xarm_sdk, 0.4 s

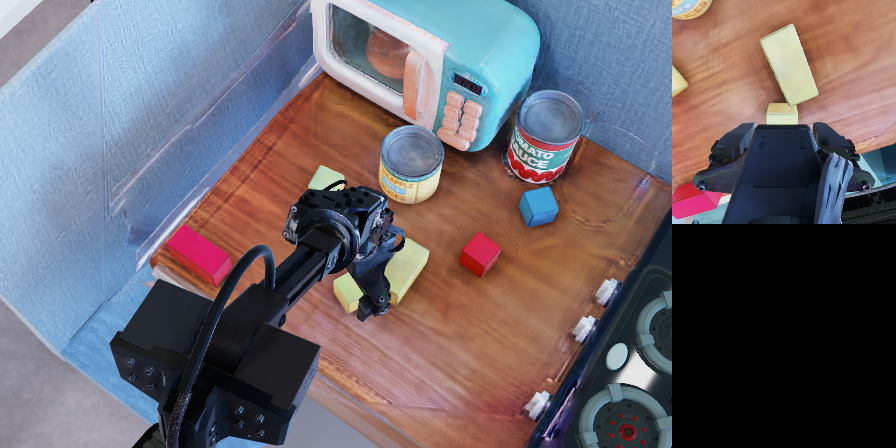R 279 69 41, 2 0 -100, -35 -94 0, 52. Camera 6 -122 848, 35 27 -90, 62 -79 0
arm.set_servo_cartesian([278.8, 68.7, 41.0, -179.8, -1.0, -20.3])
arm.set_gripper_position(850)

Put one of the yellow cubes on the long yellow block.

arm.set_servo_cartesian([278.6, 67.2, 26.4, -180.4, -0.3, -20.9])
